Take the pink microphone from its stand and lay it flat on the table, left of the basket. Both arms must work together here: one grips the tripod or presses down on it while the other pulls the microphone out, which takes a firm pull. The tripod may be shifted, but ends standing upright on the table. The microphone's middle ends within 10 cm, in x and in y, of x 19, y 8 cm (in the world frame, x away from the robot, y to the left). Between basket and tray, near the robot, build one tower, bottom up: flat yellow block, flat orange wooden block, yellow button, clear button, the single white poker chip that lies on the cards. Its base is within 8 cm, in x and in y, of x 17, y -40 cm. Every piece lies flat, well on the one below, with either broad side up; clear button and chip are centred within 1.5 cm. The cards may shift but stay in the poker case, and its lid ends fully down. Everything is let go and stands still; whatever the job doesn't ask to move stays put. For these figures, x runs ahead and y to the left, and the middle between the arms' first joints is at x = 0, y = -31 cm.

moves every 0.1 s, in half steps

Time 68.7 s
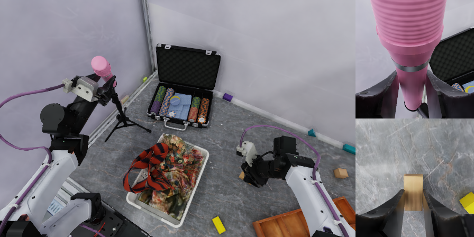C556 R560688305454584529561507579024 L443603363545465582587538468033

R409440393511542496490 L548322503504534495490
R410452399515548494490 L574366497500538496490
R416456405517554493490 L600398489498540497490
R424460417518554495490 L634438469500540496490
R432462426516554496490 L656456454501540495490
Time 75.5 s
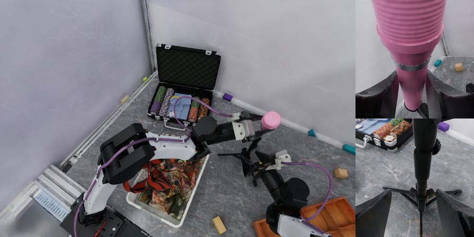C556 R564670327468503595595503532062 L570627331593464506520537409033

R495460551521502500500
R498478533512502500500
R499492519507502500500
R498494517507502500500
R497494515506500499500
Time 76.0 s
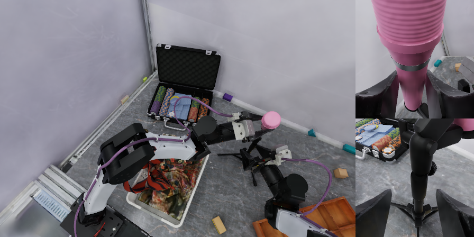C556 R564667331469499595595502531062 L570627331593464506520537409033

R497494515
R496494514
R499492510
R499494505
hold
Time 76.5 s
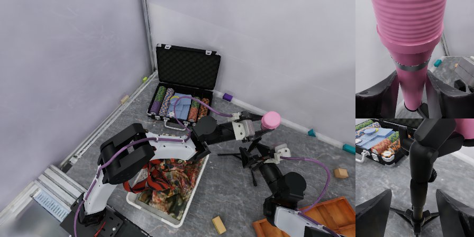C556 R563666333469497595595501531062 L570627331593464506520537409033

hold
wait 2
R507502500
R513502502
R513502502498500501460
R511502498498500501460
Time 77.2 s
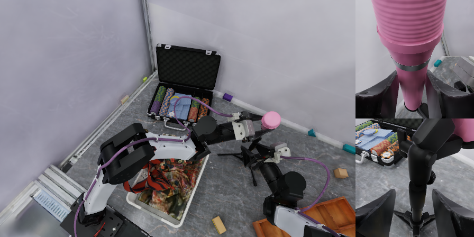C556 R564666333469496595595500531038 L570627331593464506520537409033

R508504498498500501460
R505504497498500501476
R504504495498498501481
R501504495498498501484
R501504495498498501484
R500504496498498501484
R495526487490496503490 L497488499502498496490
R493546479481496506490 L495474499505498493490
R488584463467496510490 L487452494508498486490
R483624445451496514490 L481430490511498480490
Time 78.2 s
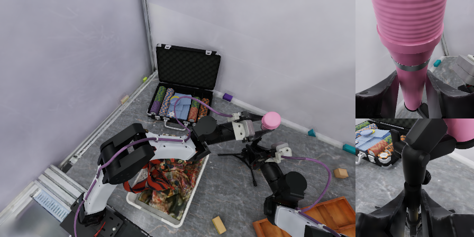C556 R565666333471496595596500529018 L570627331593464505519537409033

R477668428432496518490 L474410487515498473490
R472712410414496524490 L466390485518496467490
R466746400400494527490 L462374485519496461490
R463780387387494532490 L454358485522494458490
R460802378378494533490 L455360486522494458490
R456826366369494536490 L455360486522494458490
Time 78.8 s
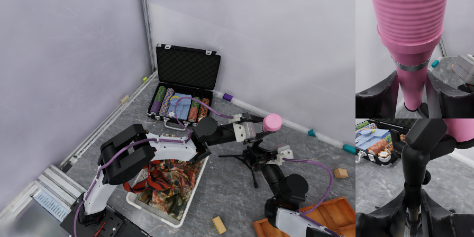C556 R565666332471496596596500529018 L570627329593464504518537409033

R453838361362494537490 L454360487522494458490
R453854354357496540490 L454360487522494458490
R453850354359496539490 L454360487522494458490
R453850354359496539490 L455362486522494458490
R453850354359496539490 L455364486522494458490
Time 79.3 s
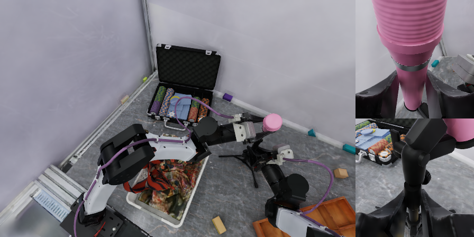C556 R565666332470496595595500530018 L570627329593464504518537409033

R453848354359496539490 L455366486522494458490
R453848354359496539490 L455366489521494456490
R453848354359496539490 L456368488521496456490
R453848354358498538490 L458370487521496456490
R453846354359498539490 L458372487522496455490
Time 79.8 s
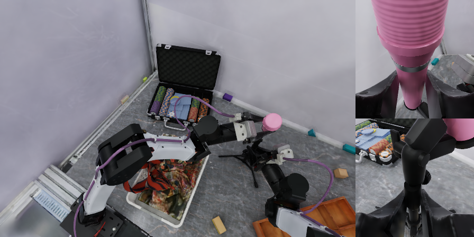C556 R565666332470496595595500530018 L570627330594466505518537409033

R452846352359498539490 L460374486522496455490
R454846351361498538490 L460374486522498455490
R454844351361498538490 L461376483522498455490
R454846351361498538490 L462378485522498455490
R454846351360498537490 L462382485522498455490
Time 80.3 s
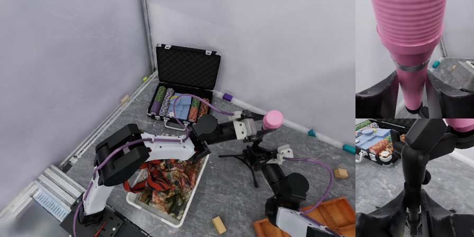C556 R565666332469496595595500531018 L566613329589454505524538411033

R454844351361498538490 L466398485524498458490
R454844351361498538490 L517562502503504505490
R454844351361498538490 L607742538477506557490
R454844351361498538490 L665820567464508585490
R454844351361498538490 L661808564464506585490
